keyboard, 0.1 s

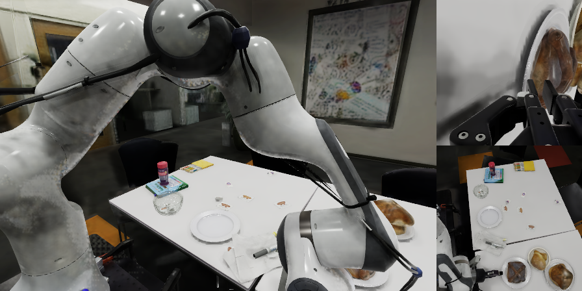R 310 500 447, 54 56 63, 35 -83 44, 16. Camera 534, -1 29 96, 100 3 0

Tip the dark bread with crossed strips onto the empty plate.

-
